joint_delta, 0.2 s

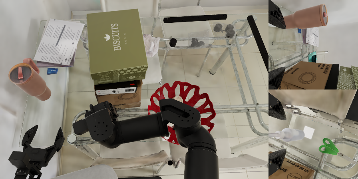R joints -76 -16 103 -107 19 76 84, 388 -38 100, 7 -17 -98, 94 35 0, 73. L joints 46 8 9 -148 11 25 -5, 372 236 204, 95 -13 -29, -13 -99 0, 92. Camera 144 -103 1053, 40 -2 -92, -4 -100 0

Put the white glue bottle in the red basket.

R516497498512502490486499
